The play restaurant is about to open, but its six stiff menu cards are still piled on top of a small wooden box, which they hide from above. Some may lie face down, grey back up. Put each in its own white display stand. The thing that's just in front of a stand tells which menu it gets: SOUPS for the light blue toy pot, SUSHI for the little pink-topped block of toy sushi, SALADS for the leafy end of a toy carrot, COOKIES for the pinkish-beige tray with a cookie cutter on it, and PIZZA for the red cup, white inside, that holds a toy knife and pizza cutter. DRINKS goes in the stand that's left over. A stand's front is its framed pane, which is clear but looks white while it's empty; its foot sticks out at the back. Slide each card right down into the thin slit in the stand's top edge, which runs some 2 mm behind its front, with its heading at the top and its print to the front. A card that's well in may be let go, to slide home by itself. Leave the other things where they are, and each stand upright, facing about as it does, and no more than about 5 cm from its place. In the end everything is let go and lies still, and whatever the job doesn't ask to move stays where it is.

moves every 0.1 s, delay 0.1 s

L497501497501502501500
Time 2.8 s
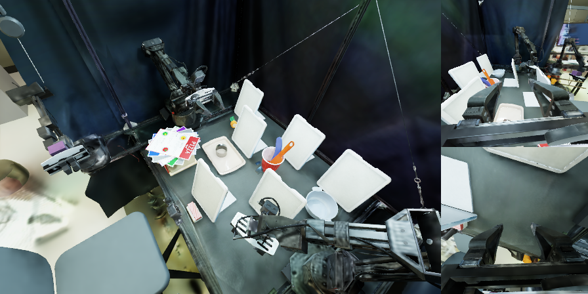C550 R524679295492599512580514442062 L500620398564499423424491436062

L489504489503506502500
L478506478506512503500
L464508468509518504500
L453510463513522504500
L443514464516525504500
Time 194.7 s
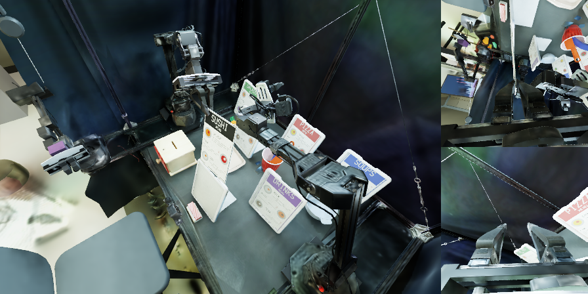C550 R562601405576496565534588466046 L493594360525572435575528559001

L503493501
L503494501
L503496501
L502498501
hold
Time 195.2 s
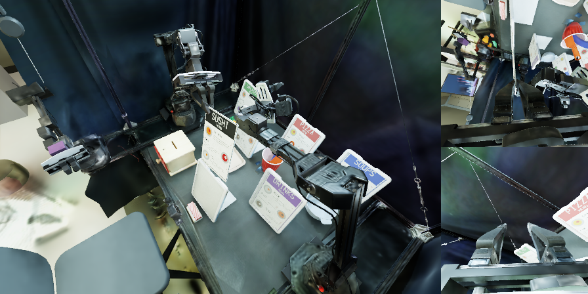C550 R562601405576496565534588466046 L494592360525571434576528559001

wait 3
L500501500
L501502500
L500503500
L499505500
L499506500
L498506500
L498506501
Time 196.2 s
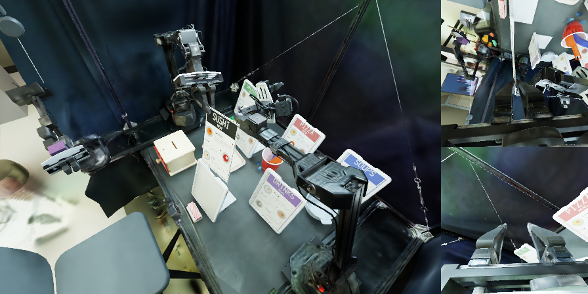C550 R562601405576496565534588466046 L495593360526571434576528559001

L497506501
L497506501
L496507500
L496506500
L496507500
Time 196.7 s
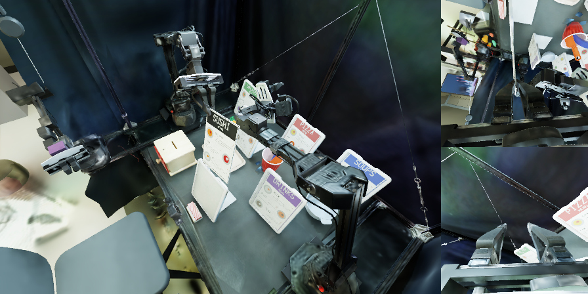C550 R562601405576496565534588466046 L495594360526570434576528559001

L496508499
L497507499
L497508499
L496507498
L497508499
L497508499
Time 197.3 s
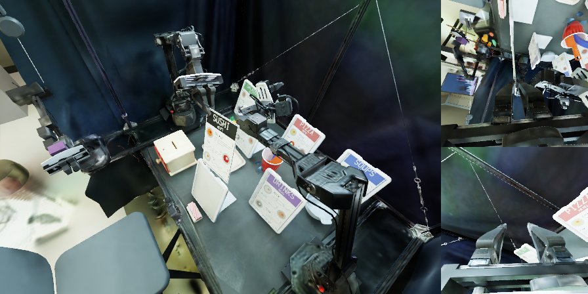C550 R562601405576496565534588466046 L495594360526570433576528559001

L497507499
L497507498
L497507499
L497506499
L500498500
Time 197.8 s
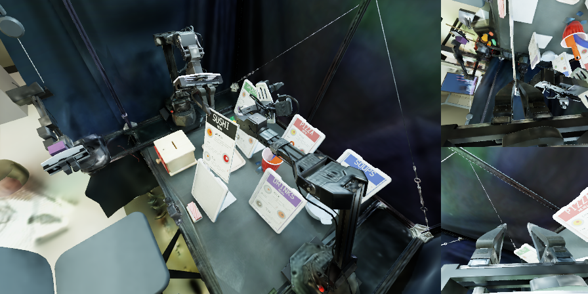C550 R562601405576496565534588466046 L495594360527569433576528559001

L502490502
L501490501
L500492501
L501493501
L502493501
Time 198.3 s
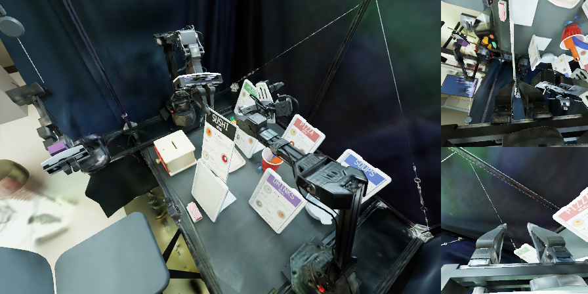C550 R562601405576496565534588466046 L494594360525572435576527560001

L502493501
L502493501
L502494501
L502496501
L501497501
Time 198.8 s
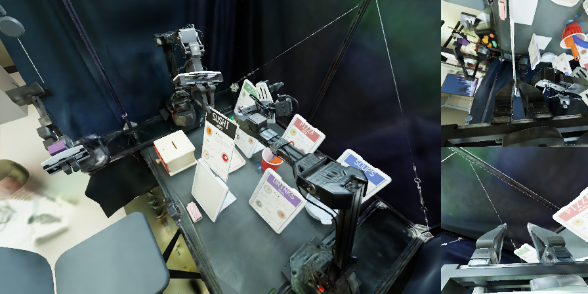C550 R562601405576496565534588466046 L494592360525571435576528559001

L501498501
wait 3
L498498500499499500499
L497496500
L497498500
L497501499
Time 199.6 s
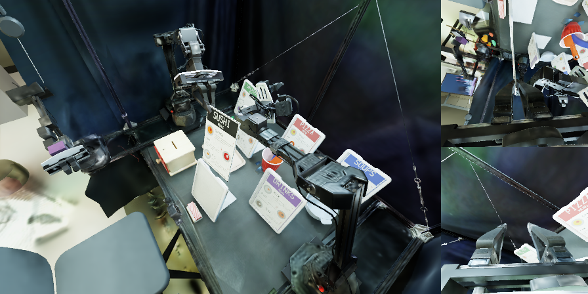C550 R562601405576496565534588466046 L495592361526571434575528560001

L497502499
L497503499
L496505500
L496505500
L497504500
L497504500
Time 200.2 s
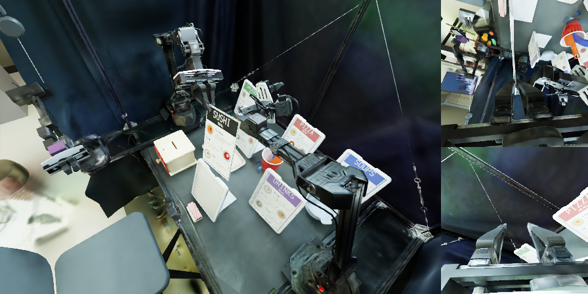C550 R562601405576496565534588466046 L495591361527570434575528560001

L498504499
L498502499
hold
hold
hold
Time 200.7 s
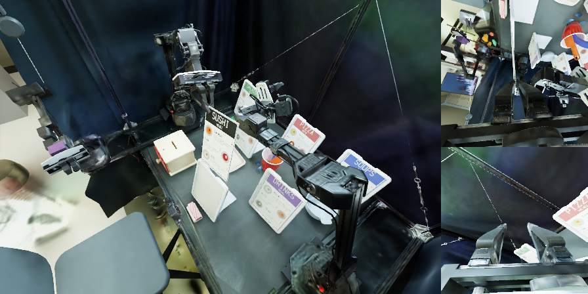C550 R562601405576496565534588466046 L494592360526570434575528560001

hold
L500501500
L499502500
L499504499
L498504499
L499504499
L499503499
L499502499
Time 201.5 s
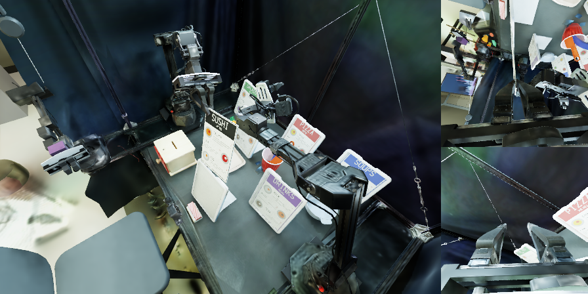C550 R562601405576496565534588466046 L494594360526570434575528560001

L499503499
L499503500
L499504499
L498504499
L498504499
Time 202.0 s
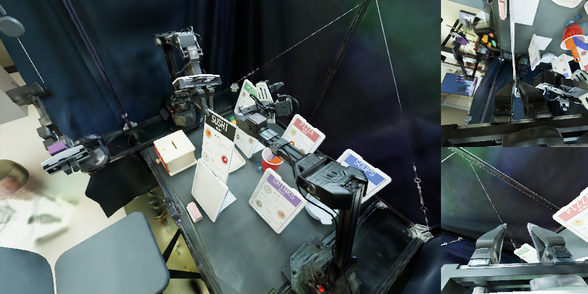C550 R562601405576496565534588466046 L494595360526570434575528560001

L499503499
hold
hold
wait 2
L502501497502500501499
L504503494504501503499
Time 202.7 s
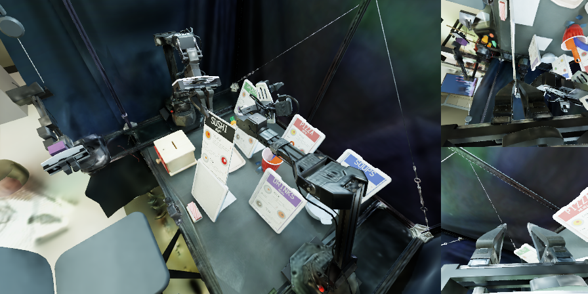C550 R562601405576496565534588466046 L493596360526571434575528560001

L506504490505502504499
L507503489506503505499
L507505489505502505499
L506508490505502504499
L500519491503501502499
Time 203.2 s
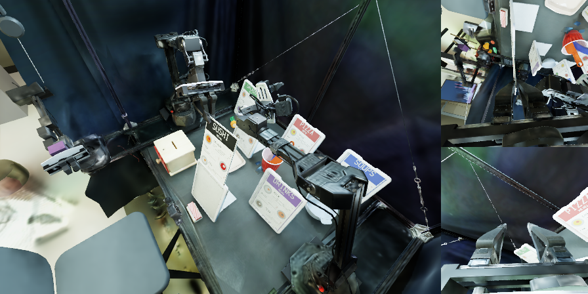C550 R562601405576496565534588466046 L495599356520577440575528560001

L496530491
L495526494
L493528495
L493531495
L491537494
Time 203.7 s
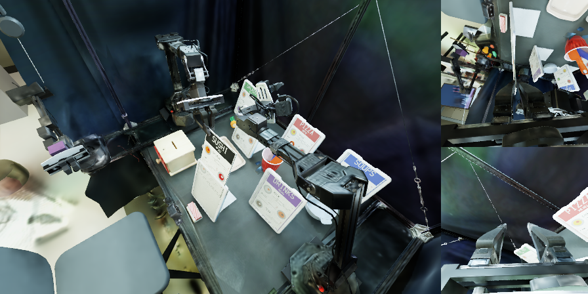C550 R562601405576496565534588466046 L493610353518579441575528560001

L490538493
L490538493
L491534494
L493526495
L495520496
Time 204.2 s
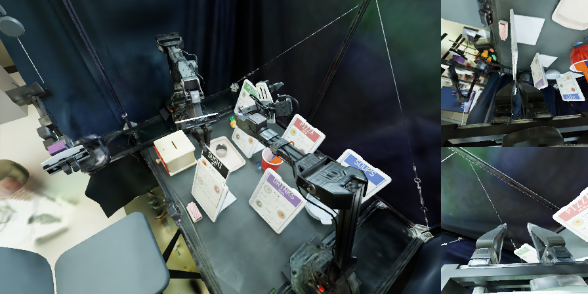C550 R562601405576496565534588466046 L490626350519578441575528560001

L498512498500500500535
L499506499500500500535
L499504499501501500525
L500503499501500501506
L500503499
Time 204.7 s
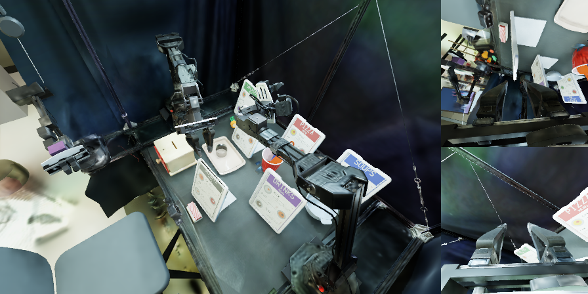C550 R562601405576496565534588466046 L489629350519578440575528560035

L500502500
hold
hold
hold
L501489503
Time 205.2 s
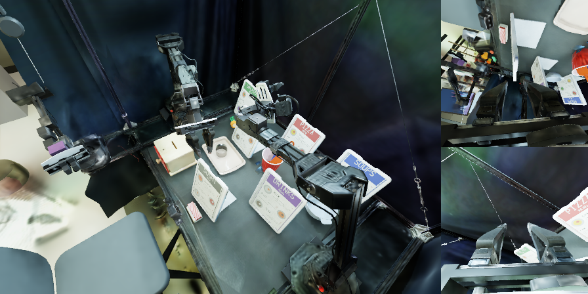C550 R562601405576496565534588466046 L489630350518579441575528560035

L502479506
L503464511
L506452514
L508450515
L508452515
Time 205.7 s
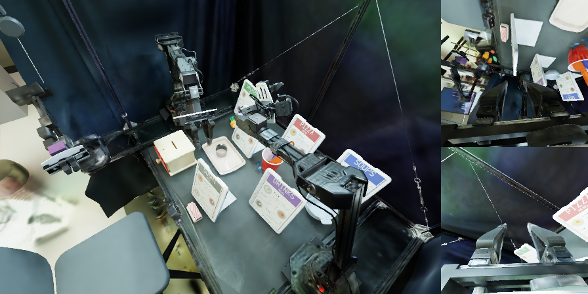C550 R562601405576496565534588466046 L489620353517580442575528560035

L505468510
L503482506
L502492502
L503493502
L503494502
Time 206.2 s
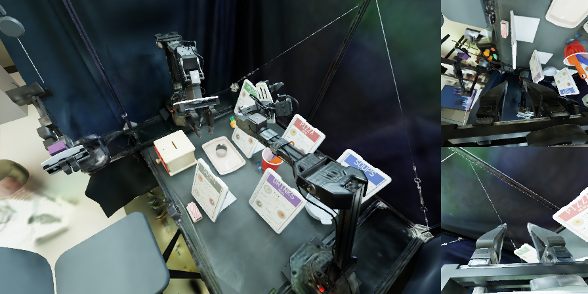C550 R562601405576496565534588466046 L490612356517580442575528560035

L503494502
L502495501
L501496501
hold
hold
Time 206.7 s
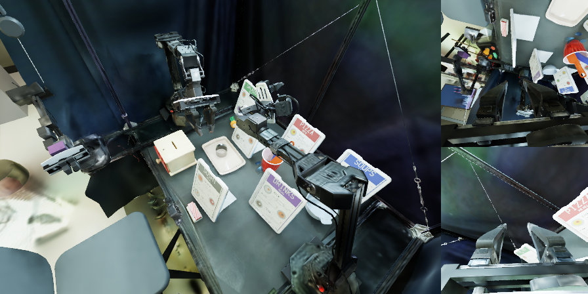C550 R562601405576496565534588466046 L490610356518579441575528560035

hold
hold
hold
hold
hold
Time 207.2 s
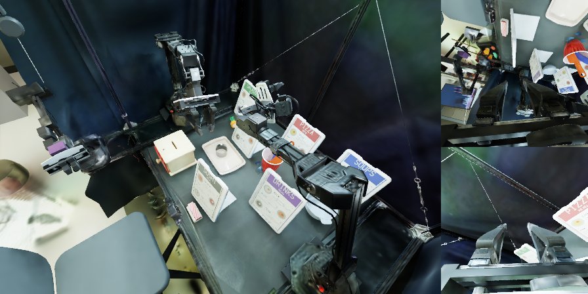C550 R562601405576496565534588466046 L490610356518579441575528560035

hold
hold
hold
hold
hold
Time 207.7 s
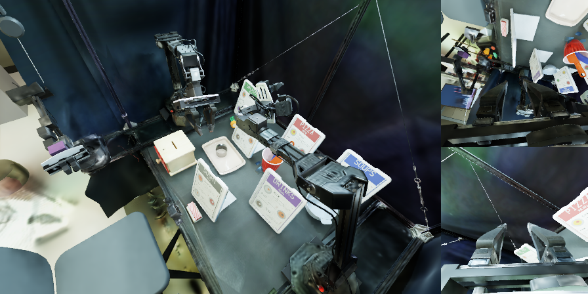C550 R562601405576496565534588466046 L490610356518579441575528560035

hold
hold
hold
hold
hold
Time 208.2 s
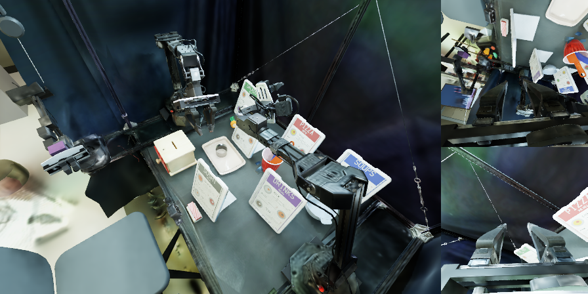C550 R562601405576496565534588466046 L490610356518579441575528560035

done
